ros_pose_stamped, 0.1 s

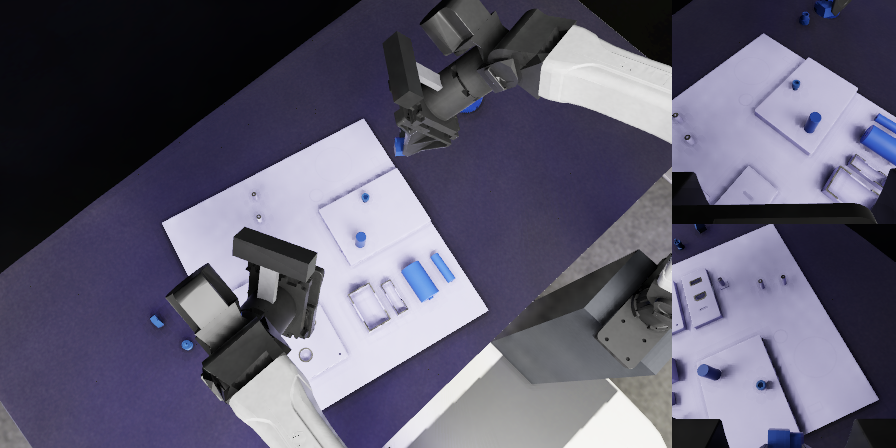R 425 -125 127, 31 59 -75, 80 -59 -13, 22. L 373 137 116, 24 -72 -65, -90 -42 13, 40. Camera 236 198 880, 22 -20 -95, -68 -73 0
right_pose: {position: {x: 0.4252, y: -0.1247, z: 0.1275}, orientation: {x: -0.844, y: -0.400, z: -0.286, w: 0.212}}
right_gripper: {position: 0.0224}
left_pose: {position: {x: 0.3727, y: 0.1373, z: 0.1159}, orientation: {x: 0.780, y: -0.464, z: 0.318, w: 0.273}}
left_gripper: {position: 0.0399}

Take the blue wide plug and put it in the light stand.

right_pose: {position: {x: 0.3827, y: -0.1068, z: 0.1544}, orientation: {x: -0.797, y: -0.476, z: -0.272, w: 0.252}}
right_gripper: {position: 0.0000}
left_pose: {position: {x: 0.3435, y: 0.0835, z: 0.1403}, orientation: {x: 0.635, y: -0.599, z: 0.348, w: 0.341}}
left_gripper: {position: 0.0396}
